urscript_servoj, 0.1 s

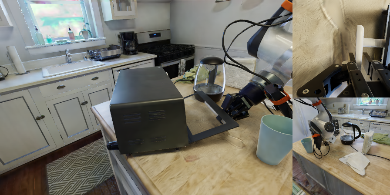R joints -14 16 -5 -138 79 131 -53, 502 -27 41, 38 64 -67, 37 56 74, 20. Camera 311 465 389, 72 -52 -45, -62 -78 -8
servoj([-0.2452, 0.2850, -0.0889, -2.4172, 1.3720, 2.2844, -0.9245])
rq_move(198)

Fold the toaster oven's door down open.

servoj([-0.2992, 0.2996, -0.1167, -2.4183, 1.3952, 2.2157, -1.0108])
rq_move(196)
